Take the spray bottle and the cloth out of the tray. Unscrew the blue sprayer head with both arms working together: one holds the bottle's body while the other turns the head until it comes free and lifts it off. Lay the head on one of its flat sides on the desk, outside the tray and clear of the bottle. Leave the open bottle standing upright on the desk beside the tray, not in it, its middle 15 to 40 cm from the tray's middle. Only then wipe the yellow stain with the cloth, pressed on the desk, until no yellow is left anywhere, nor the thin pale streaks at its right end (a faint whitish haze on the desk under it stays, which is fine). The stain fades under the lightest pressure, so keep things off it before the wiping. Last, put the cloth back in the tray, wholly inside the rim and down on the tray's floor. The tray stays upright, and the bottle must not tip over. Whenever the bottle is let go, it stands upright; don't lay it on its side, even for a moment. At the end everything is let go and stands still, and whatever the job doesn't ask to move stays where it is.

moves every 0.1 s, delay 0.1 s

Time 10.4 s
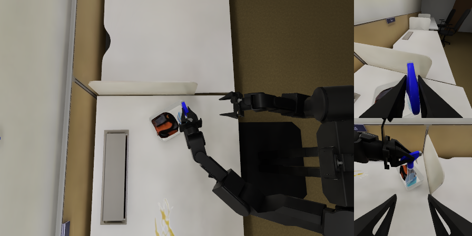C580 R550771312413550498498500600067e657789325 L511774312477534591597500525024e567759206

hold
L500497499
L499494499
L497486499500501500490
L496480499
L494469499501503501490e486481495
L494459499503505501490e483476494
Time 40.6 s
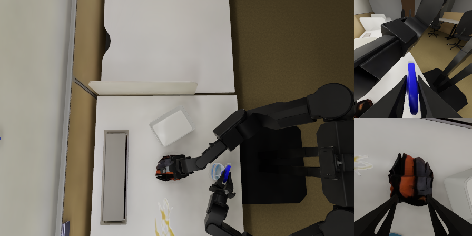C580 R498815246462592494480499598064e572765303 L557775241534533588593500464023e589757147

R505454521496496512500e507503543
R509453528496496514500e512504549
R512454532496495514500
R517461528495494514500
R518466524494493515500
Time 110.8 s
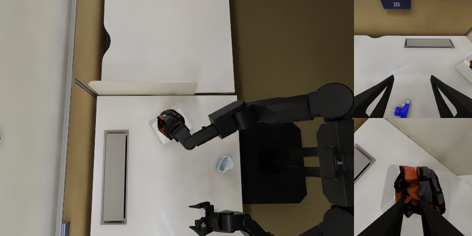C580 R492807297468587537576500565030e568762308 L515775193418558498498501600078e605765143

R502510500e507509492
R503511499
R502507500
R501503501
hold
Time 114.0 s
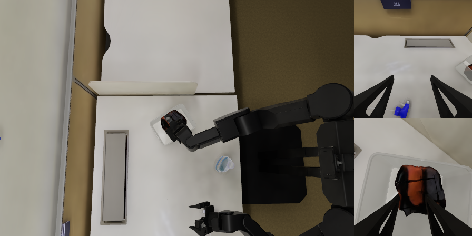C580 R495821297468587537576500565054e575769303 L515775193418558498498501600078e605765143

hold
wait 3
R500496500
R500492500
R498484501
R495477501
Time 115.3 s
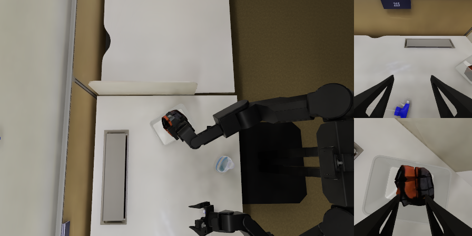C580 R500808298469588536570496571056e573766314 L515775193418558498498501600078e605765143

R493447487502485509507
R494451486502485509506e498492517
R497457484501486508500e501496513
R501468483498489505500
R501474490500490505500
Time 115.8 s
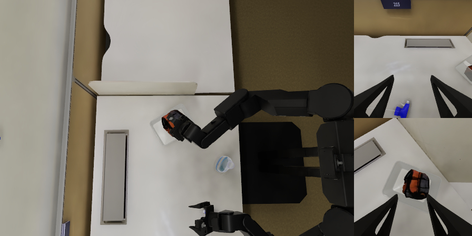C580 R500793295456584532556498583062e573763323 L515775193418558498498501600078e605765143

R499481494500494504500
R498485492499497504500
R497489491499497503500
R498490491499497503500
R498490491499498503500
R497489492499498503500
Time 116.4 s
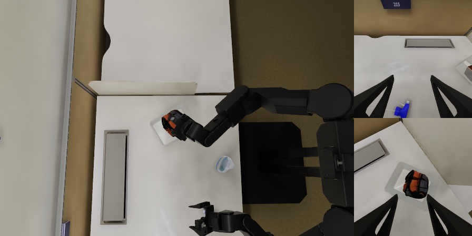C580 R500791294454584531553498585062e573762325 L515775193418558498498501600078e605765143

R498493493
R498494495
R498495497
R498496498
R499497498
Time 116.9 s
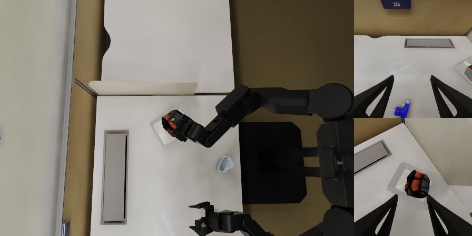C580 R500789294453583530552499585062e573762325 L515775193418558498498501600078e605765143

hold
hold
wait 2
R502505495500497499496
R505509491500493499500
R511519484499489498483
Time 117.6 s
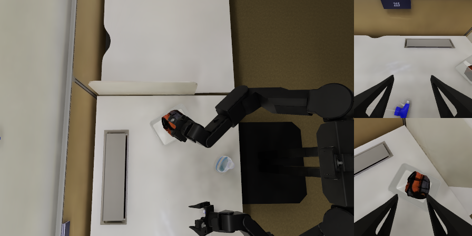C580 R499789291449582527546499589055e575764325 L515775193418558498498501600078e605765143

R516528481498487498486
R520535480498486497478
R520533480499485497486
R518528480499486497478
R517528482499486498486
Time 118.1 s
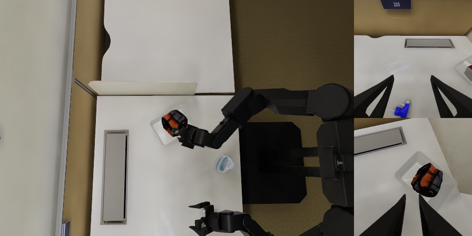C580 R505801279445582512519499598016e582770325 L515775193418558498498501600078e605765143

R516530486499488498487
R516532491499491497495e515510504
R510532498500495497500
R505531506501499497500
R505537511501501496500
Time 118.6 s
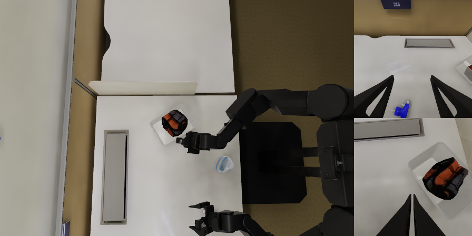C580 R508809273442582502505501600004e586774325 L515775193418558498498501600078e605765143

R507541512502502495500
R506534513501503495500
R503526510500503496500
R501517509500502497500
R502515509500502497500
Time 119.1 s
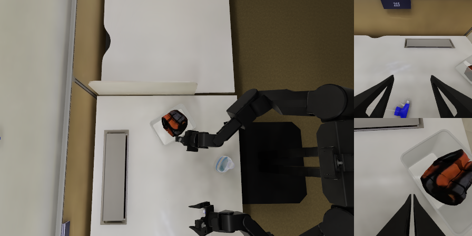C580 R507819277444583504505499600004e588776325 L515775193418558498498501600078e605765143

R501512511500502497500
R500512513500502497500
R499511515501502497500
R498510517501502497500
R498510518501502498500
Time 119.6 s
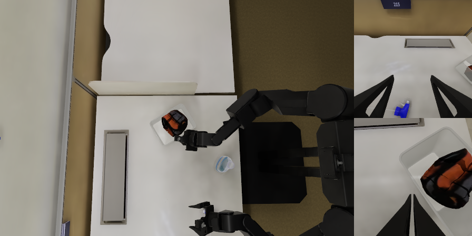C580 R507820277444583502504501600004e589776326 L515775193418558498498501600078e605765143

R497507521501503498500
R498508520501503498500
R497507518502503498500
R499506515502503498500
R500504512501503499500
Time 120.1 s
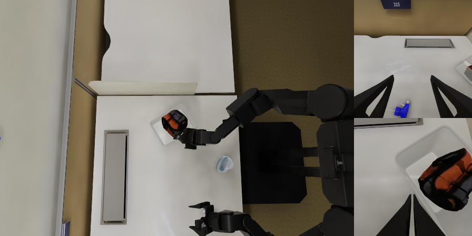C580 R506821279445583502505500600004e589775326 L515775193418558498498501600078e605765143

R503501507
R505497503
R506489499501501499506
R506481496500500500506
R502471497500499501519
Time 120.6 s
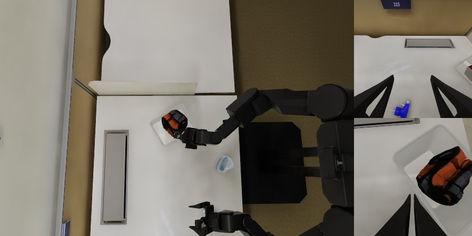C580 R508817279447585504508500600009e588774327 L515775193418558498498501600078e605765143

R499465503500500502516
R496462513501500503522e496491514
R498463518501500503515
R500465522500501504519
R496461528501501506512
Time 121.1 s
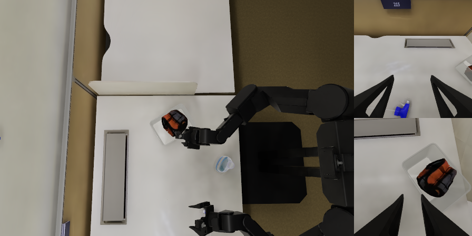C580 R509801280445583504505499600043e585771332 L515775193418558498498501600078e605765143

R495461530501501505517
R496462529500502505512
R496469523500502504512
R497477519500501503506e497484519
R498488513e497489513
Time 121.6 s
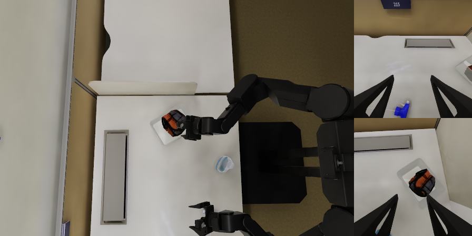C580 R507785290440580503507501600064e584765340 L515775193418558498498501600078e605765143

R499495511
R501503505
R502503503
R502503503
R501503503
R501502503
R501502503
R500501503
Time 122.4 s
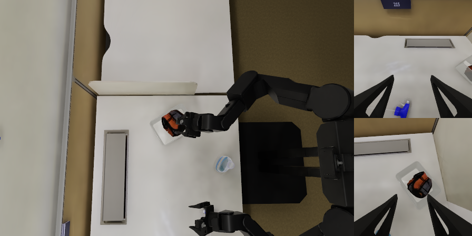C580 R507783292439579505507500600064e584763343 L515775193418558498498501600078e605765143

R501501501
R501501501
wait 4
R501507496500500500494
R501513492500500499494
R503525484500500497481
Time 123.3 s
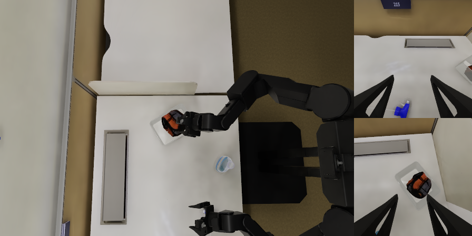C580 R507784292438579505507499600058e584764342 L515775193418558498498501600078e605765143

R502531478500500496485
R504538473499500494478
R504539474499500495486
R503539476499501495478e499511477
R504540476500501494486e499511476
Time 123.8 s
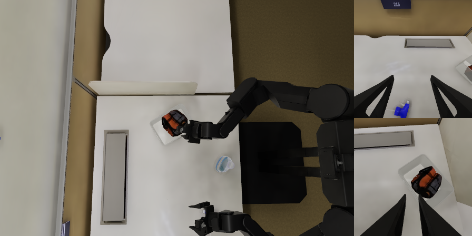C580 R508799283442581504507500600019e585769335 L515775193418558498498501600078e605765143

R502537480501500495488
R502536483500500496500
R503537490499501496500
R502534496499501497500
R502523497500501497500
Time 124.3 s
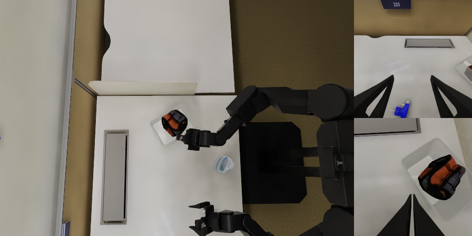C580 R509815278444583504506499600003e587774328 L515775193418558498498501600078e605765143

R499519499500502497500
R496517498
R499516497
R499513501
R496509502
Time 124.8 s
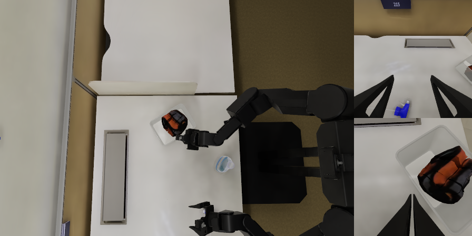C580 R508820279445583505506498600003e588775327 L515775193418558498498501600078e605765143

R496506502
R496505503
R495503504
R494502507
R494502505
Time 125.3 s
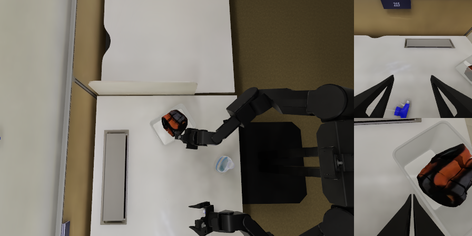C580 R508821280446584504506499600003e589775327 L515775193418558498498501600078e605765143

R494502507
R494502509
R494501508
R495500508
R495500507
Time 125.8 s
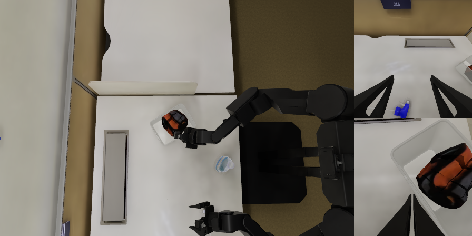C580 R507822281446584504506499600003e589775327 L515775193418558498498501600078e605765143

R495500506
R495499506
R495500506
R495499504
R496499503
R498499501
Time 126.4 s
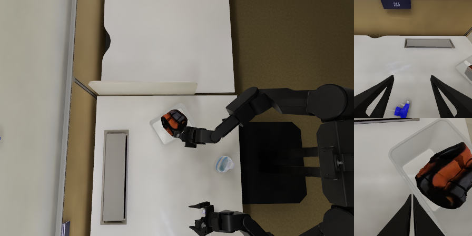C580 R506822282446584505507499600003e588775328 L515775193418558498498501600078e605765143

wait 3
R499499500
R499500501
R498499502
R498500504
R498500504
R498500505
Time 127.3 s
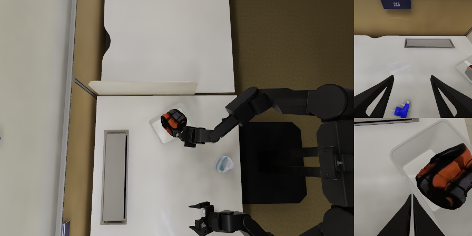C580 R505822282446584504507499600003e588774328 L515775193418558498498501600078e605765143

R499500504
R500500503
R501501500
R503500498
R506501493
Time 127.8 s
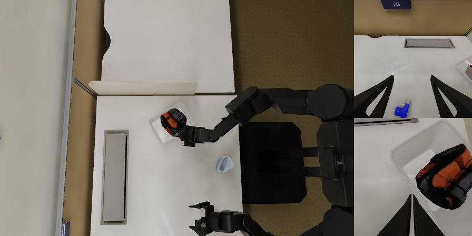C580 R505822283446584505507499600003e588774328 L515775193418558498498501600078e605765143

R508500488
R509495484
R509490481
R508478479498496502500
R507471480498496502500
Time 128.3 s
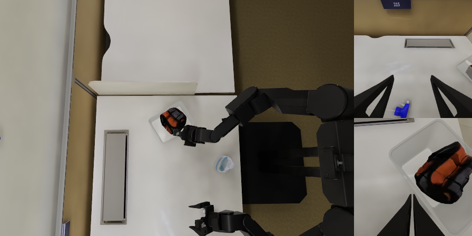C580 R508818282448585507510498599003e587773329 L515775193418558498498501600078e605765143

R502463486498497502506
R497459495499497503506
R494458506500498504518
R495460510500498504516
R494462512500498504526
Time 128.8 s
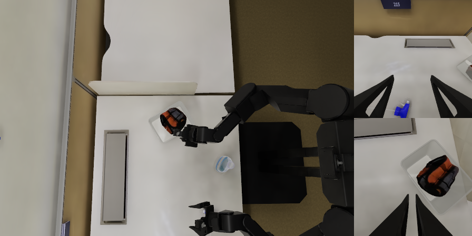C580 R506803283447585505509499600021e583769332 L515775193418558498498501600078e605765143

R493460513500498504519
R492461514500498504526
R492462514500498504518
R495469511500499503518
R497475507500499503510
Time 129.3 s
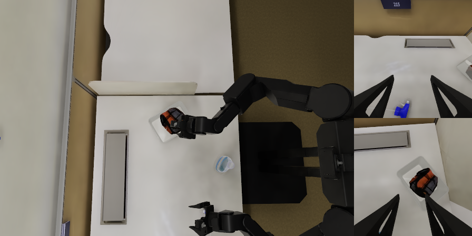C580 R502787292444583506509498600062e580761340 L515775193418558498498501600079e605765143

R500486500499498502505
R501493497
R502497496
R503497496
R503497496
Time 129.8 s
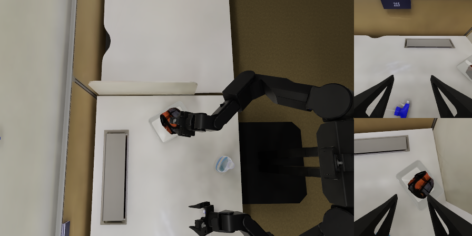C580 R502785293444583506509499600064e579760342 L515775193418558498498501600079e605765143

R502497496
R502498497
R502500499
hold
hold
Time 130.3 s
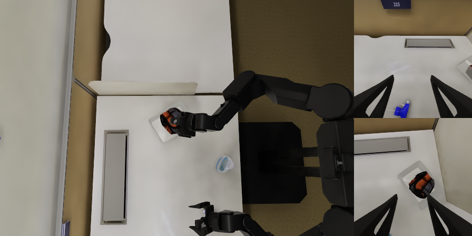C580 R502784292443582505507499600064e579760342 L515775193418558498498501600079e605765143

hold
hold
hold
hold
hold
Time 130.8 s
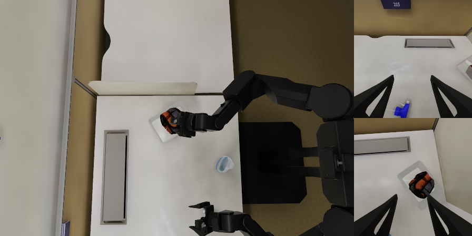C580 R502784292443582505507499600064e580760342 L515775193418558498498501600079e605765143

hold
hold
hold
hold
hold
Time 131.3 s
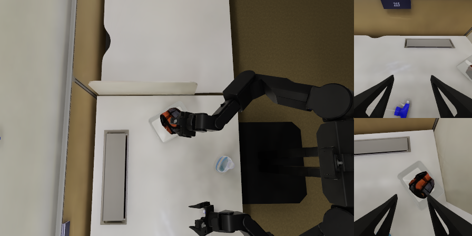C580 R502784292443582505507499600064e580760342 L515775193418558498498501600079e605765143

hold
hold
hold
hold
hold
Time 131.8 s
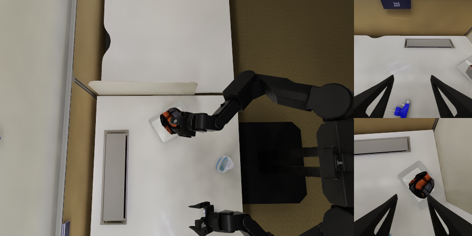C580 R502784292443582505507499600064e580760342 L515775193418558498498501600079e605765143

done
